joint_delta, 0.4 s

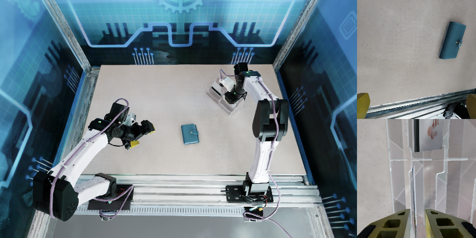R joints 4 120 97 -52 -3 -36, 461 -267 78, 25 8 -97, 63 -77 10, 14. L joints -19 65 47 -47 26 -47, 214 156 139, 21 -53 -82, 32 -76 57, 93. Camera -159 -6 953, 50 1 -87, 1 -100 -1

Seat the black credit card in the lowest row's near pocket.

R499486534449499499501 L500500500500500500501
